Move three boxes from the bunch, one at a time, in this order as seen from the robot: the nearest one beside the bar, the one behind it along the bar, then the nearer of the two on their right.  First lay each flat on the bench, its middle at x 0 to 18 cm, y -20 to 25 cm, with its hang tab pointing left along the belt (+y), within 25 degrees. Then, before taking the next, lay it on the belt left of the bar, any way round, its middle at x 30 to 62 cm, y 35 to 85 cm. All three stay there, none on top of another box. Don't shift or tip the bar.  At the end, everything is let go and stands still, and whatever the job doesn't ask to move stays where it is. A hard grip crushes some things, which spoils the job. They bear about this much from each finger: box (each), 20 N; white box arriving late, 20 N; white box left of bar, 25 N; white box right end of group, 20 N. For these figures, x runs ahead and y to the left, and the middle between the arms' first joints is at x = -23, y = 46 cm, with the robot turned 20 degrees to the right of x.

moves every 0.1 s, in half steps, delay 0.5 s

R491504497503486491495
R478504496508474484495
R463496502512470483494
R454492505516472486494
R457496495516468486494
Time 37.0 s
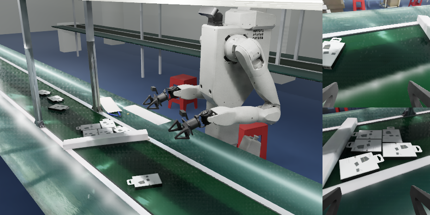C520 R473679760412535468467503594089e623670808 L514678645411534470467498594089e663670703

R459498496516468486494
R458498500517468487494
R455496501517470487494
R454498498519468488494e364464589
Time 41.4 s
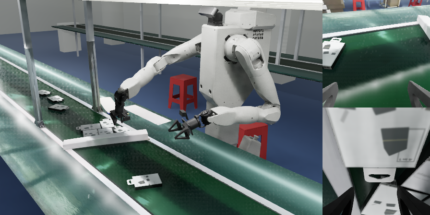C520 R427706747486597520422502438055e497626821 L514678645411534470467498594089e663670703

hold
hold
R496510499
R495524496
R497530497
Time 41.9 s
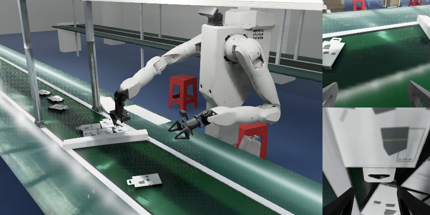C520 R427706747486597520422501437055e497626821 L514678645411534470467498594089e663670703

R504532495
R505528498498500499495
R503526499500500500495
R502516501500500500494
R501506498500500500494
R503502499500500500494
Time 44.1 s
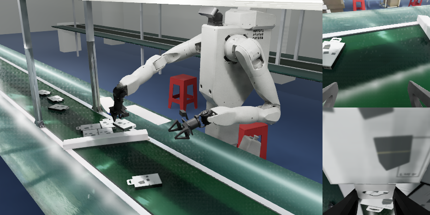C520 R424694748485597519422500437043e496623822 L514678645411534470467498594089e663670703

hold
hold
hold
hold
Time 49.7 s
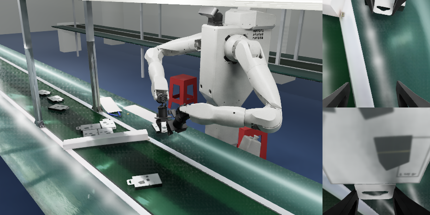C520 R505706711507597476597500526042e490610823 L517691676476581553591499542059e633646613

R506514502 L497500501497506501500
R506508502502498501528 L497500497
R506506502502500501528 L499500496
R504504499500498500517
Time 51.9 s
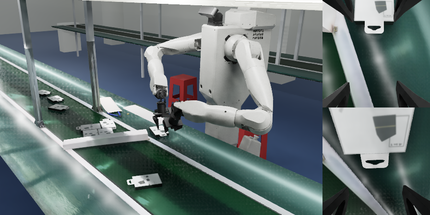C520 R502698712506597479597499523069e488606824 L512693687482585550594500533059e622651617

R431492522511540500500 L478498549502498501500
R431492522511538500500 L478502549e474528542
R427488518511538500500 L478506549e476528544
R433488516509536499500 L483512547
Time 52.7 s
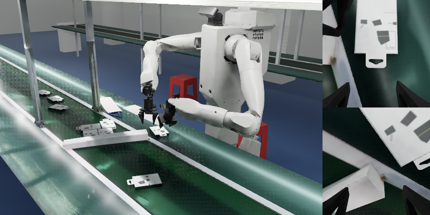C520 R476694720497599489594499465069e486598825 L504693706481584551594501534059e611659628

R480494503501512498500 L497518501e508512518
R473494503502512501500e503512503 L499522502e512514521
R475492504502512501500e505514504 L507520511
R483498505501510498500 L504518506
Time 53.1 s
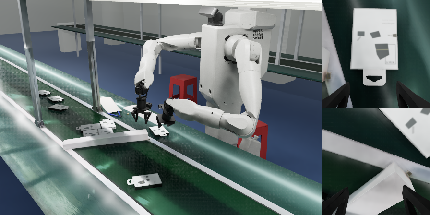C520 R467694722496600494587500450069e486597824 L503696712482584552594500533059e609663633

R490506511503510497500 L500516500
R487504512503510499500 L500516500
R483498507502508501500 L499512502
R489496502e505510504 L499508504
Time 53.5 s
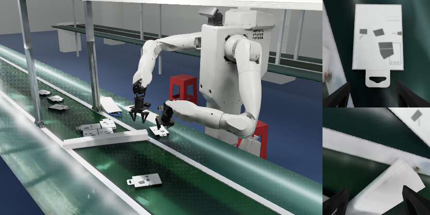C520 R463691721496600494583500444069e486597823 L503700712482584551594500533059e609664635

R493498502e505512504 L499502504e504508512
Le505506510
R501506509 L501500504
R499502508
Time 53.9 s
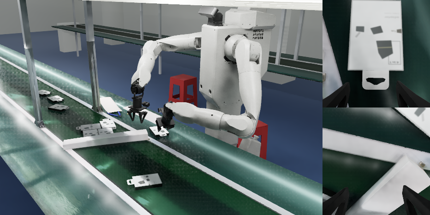C520 R462693723498600496580500440069e486598823 L503703712482584551594500533059e610665636

R496500505
R497498503
hold
hold
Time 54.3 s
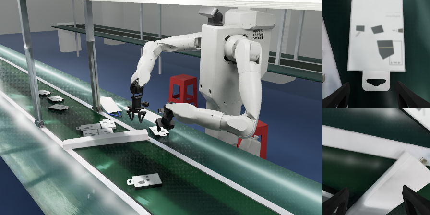C520 R461692722497600496579500438069e486599823 L503703712482584551594500533059e610665637

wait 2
L504518501
L505536504
L507540505
L505534504
L501524503498502499495
L500522500498502499495
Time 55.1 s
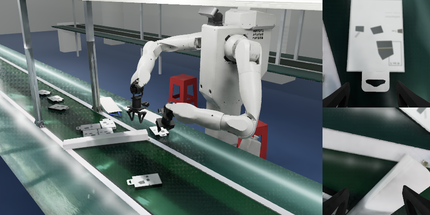C520 R461693723497600496579500438069e486599824 L503704712482584551594500533059e611666638

L500514500500500500494e505506510
L499506502500500500494e505506510
L504502508500500500494
L501500503500500500494
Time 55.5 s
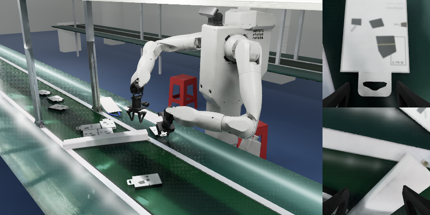C520 R461692723497600496579500438069e486599824 L503710712482584551594500534057e612667640

L501500498500500500494
L499500497500500500494
L499500497500500500494
L500498500500500500495
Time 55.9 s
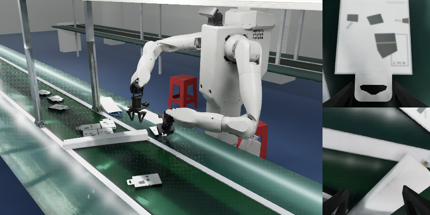C520 R461692723497600496579500438069e486599824 L503712713482584551594500533049e612667641

L501500498500500500495
L500476500500500500507
L500452500
L498414499
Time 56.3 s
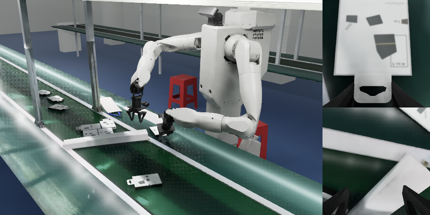C520 R461692723497600496579500438069e486599824 L503712713482584551594500533043e612668641

L494386498
L489418494
L491468495
hold
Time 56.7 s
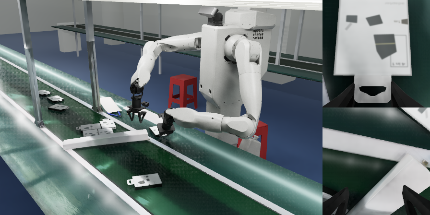C520 R461692723497600496579500438069e486599824 L504711713483584552594499533043e612667641

L507508505
L507504505
hold
hold
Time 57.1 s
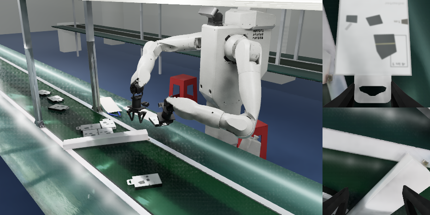C520 R461692723497600496579500438069e486599824 L502693712480584551594501534043e609665637

hold
R490500498501516498495 L505500481500498500500
R481498495504532495495 L510500461500496500500
R469496493506538496494e502530482 L517506442498494499500
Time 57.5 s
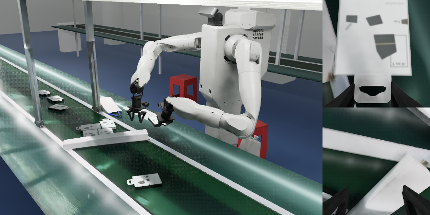C520 R461692723497600496579500438069e486599823 L502694712481584551594501534043e610664636

R468492482503536497494e505542481 L512500430497492501500
R478502484503538492495 L514500433499492502500
R485518499506538489500 L515500435500494500500e541492485
R477508492503536492500e506534479 L519502437501494498500e541492487
R469496485502536494500e507540479 L518502438500494500500
R477504487501538492500 L518502438498494499500
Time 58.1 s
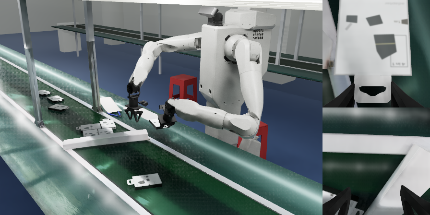C520 R454688722499600499561500421061e486601821 L505695703481584550593500537043e614663633

R483514494503538491500 L517502434498494499500
R480508491503538492500 L514500433499494502500
R472498488500538494500e503524475 L513498435499494502500
R471494485498536493500e504524476 L517502436500494500500
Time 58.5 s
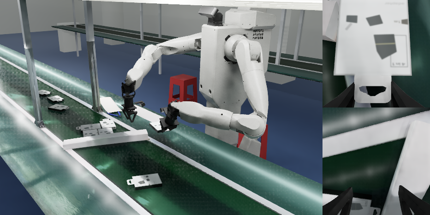C520 R449689722504600502541500409059e486605818 L507695691478584550591499541043e621661629

R477504487499536491500 L517502436501494498500
R481512495503538491500 L516502433498492499500
R478506490501538492500 L516502433498494499500
R473498486498536493500 L517504434500494500500
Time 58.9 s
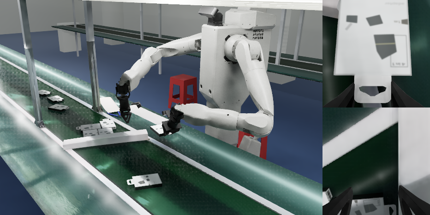C520 R444690721510599502514501401059e486609814 L510695678476584548590500544043e628657625

R471496485496536492500 L516504433500494500500e529486489
R471498487496538492500 L516504433498494499500
R474502490498538493500 L516506438499494497500
R478504490498538493500 L518506438501494498500
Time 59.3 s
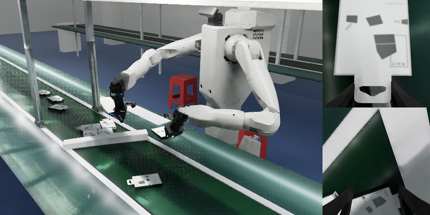C520 R438689719516599498483501401059e486612809 L513694665474584547588500548043e634653620

R479502488496538492500 L516506431500492500500
R475500487495536492500 L518508432500492500500
R472502490496536494500 L517512436500494500500
R472504488496538494500 L516512438498494499500
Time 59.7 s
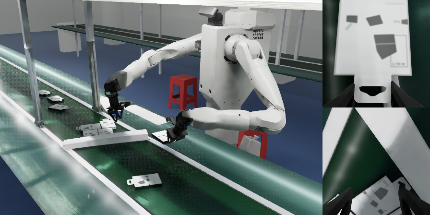C520 R431687717519598491457500410059e486612806 L516695652472584546585500552043e640650618

R475504487494538494500 L515512435498492499500
R475506487493538495500 L515514435500494500500
R474510489493538495500 L513518435500494500500
R476514491493538495500 L514524439500492500500
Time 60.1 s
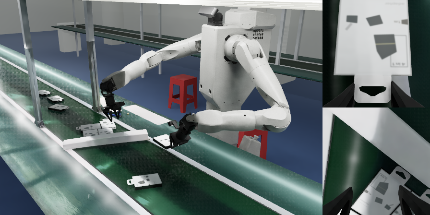C520 R426686716520597484437501422059e486614804 L519696641470584545583500556043e644647616

R476516491495538496500 L513528441500492500500
R482520491495534496500 L509538457500494500500
R486522491495528496500 L506542470500494500500
R490520492495522496500 L502534482
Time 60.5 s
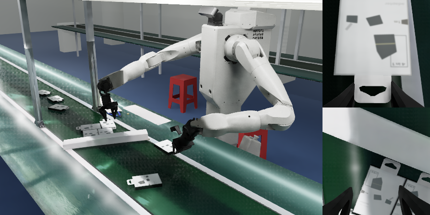C520 R419686714517595473416500445059e487615802 L522699627468584544581500559043e647644614

R498526495498512499500 L501526492
R504528495 L499518497
R506528496 L498514499
R504526495 L497514501
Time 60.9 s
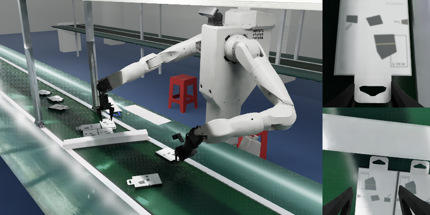C520 R414688713512594467406500465059e488618801 L524705617466584542578500563043e648643614

R502522494 L498512499
R502520494 L498510499
R504520495 L496508499
R503520497 L496508499
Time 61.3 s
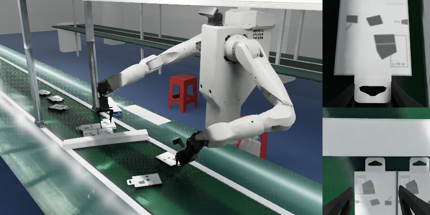C520 R413691713510593464404500473059e489620801 L524709615465584542577500564043e648645615

R503514497 L496504499498500499528
R503510497 L496500501500500500528
R503506497 L496498499499500502517
R501504496
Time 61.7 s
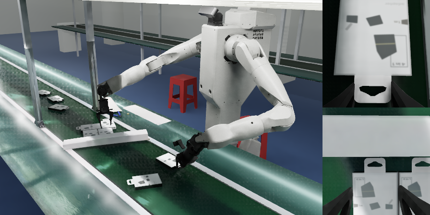C520 R413695712510593464404500473059e489621799 L525712616466584542577500564043e648646616

R501504496
R501504496
R503504497e506510496
R503504499e506510496
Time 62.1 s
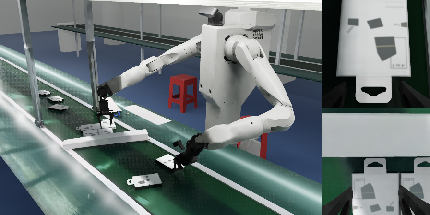C520 R413696712511593464404501473059e490622798 L524712616466584542577500564070e647646616

R504506499
R504502499
hold
hold
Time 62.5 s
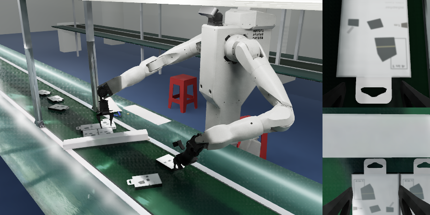C520 R413696712510593464404500473059e490622798 L524712616465584542577500564070e647646616

hold
hold
hold
hold
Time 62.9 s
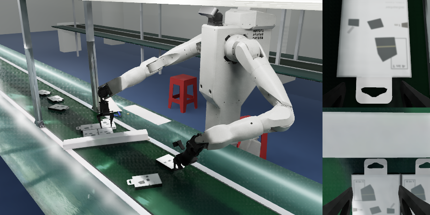C520 R413697712510593465404500473059e490623798 L524712616465584542577500564070e647646616

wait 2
R502522490 L500494500
R506544479 L500486500
R512560468 L500482500
R519564466 L500478500
R511552474 L501478496
R504536484 L503480499
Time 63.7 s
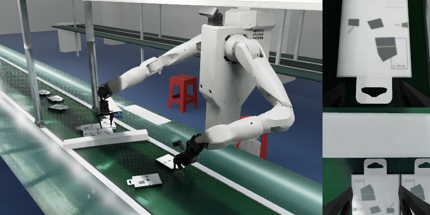C520 R413697712510593464404500473059e491624797 L524713616465584542577500564070e647646616

R499526491500500500495 L504480501
R498524493500500500495 L504480501
R498514495500500500494 L503488499
R499504496499500502494 L503494499
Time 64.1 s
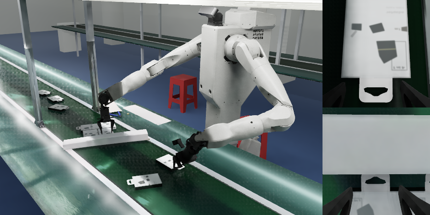C520 R416709706511593464404501473059e492627789 L523709616465584541577501564070e647645616

R501500498499500502494
R499500502500500500494
R496502505500500500494
R494502504500500500494
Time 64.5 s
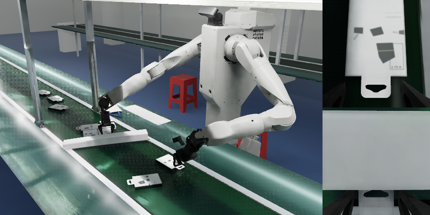C520 R415713706511593465404501473053e493629785 L524706616465584541577501564070e648644615

R497500503500500500494
R497500503500502500495
R498500499500500500495
R497492503499500502507 L500494500
